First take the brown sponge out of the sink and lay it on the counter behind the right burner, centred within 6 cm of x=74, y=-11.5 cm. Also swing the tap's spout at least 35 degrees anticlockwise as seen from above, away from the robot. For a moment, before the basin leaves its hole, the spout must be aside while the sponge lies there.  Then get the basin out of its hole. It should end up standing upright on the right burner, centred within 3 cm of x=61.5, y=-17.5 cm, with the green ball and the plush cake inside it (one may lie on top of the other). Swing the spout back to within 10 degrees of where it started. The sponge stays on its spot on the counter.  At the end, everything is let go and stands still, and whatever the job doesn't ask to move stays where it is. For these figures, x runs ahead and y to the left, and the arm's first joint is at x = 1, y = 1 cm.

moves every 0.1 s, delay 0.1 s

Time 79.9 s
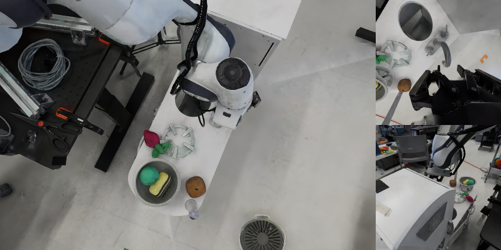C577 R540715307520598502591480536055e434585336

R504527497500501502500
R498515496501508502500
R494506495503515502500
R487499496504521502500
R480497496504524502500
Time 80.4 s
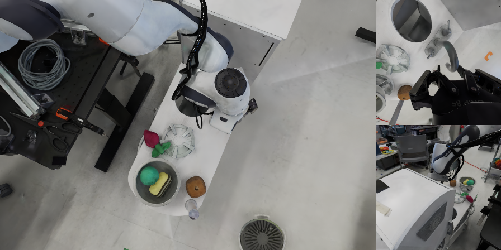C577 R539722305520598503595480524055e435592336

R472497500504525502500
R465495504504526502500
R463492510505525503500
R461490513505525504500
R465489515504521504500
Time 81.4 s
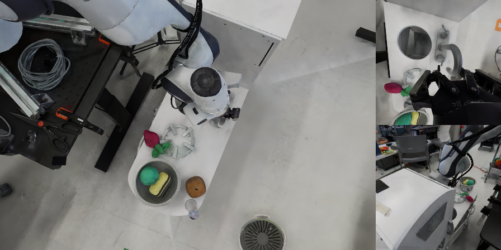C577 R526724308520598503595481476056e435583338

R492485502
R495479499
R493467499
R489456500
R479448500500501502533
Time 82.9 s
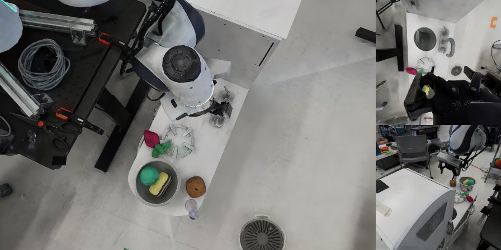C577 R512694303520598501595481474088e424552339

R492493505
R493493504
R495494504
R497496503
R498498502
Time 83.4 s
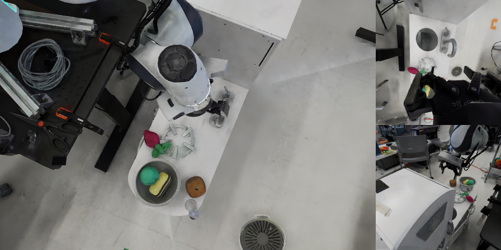C577 R510693304519598502595482475088e423551339

hold
hold
R500502498
R501502498
R501502499
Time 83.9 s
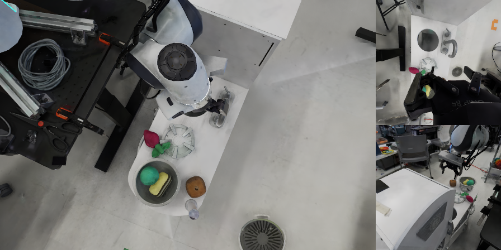C577 R510692304519598503595482475088e423550340

R502502499
R502502499
R502502499
R502502499
R502502499
R502502499
R502502499
R502502499
R502501499
R503501499
R503500499
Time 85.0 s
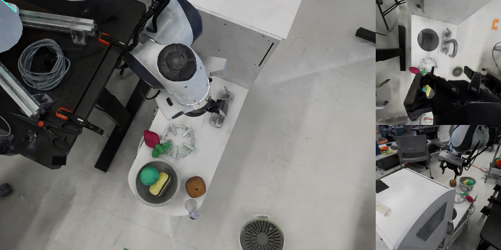C577 R510693304519598503595483475088e423550340

R502500499
hold
hold
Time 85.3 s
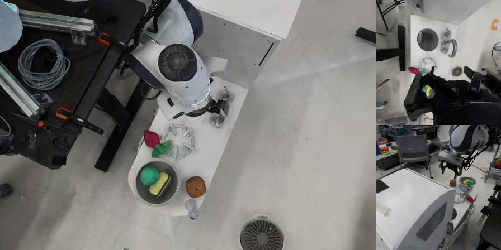C577 R510693304519598503595482475088e423550340

done
